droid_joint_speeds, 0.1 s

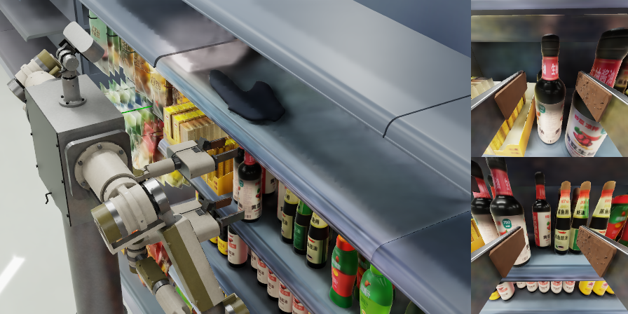R joints -76 68 -109 104 -89 -87, 382 -130 142, 100 1 1, 1 -100 0, 68. L joints 56 83 -103 56 95 -85, 465 58 219, 100 3 0, 3 -100 0, 66. Camera -428 -1586 1343, 42 74 -53, 87 -49 0

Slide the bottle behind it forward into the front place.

[0.00, 0.00, 0.00, 0.00, 0.00, 0.00, 0.20, 0.00, 0.00, 0.00, 0.00, 0.00, 0.00, 0.21]
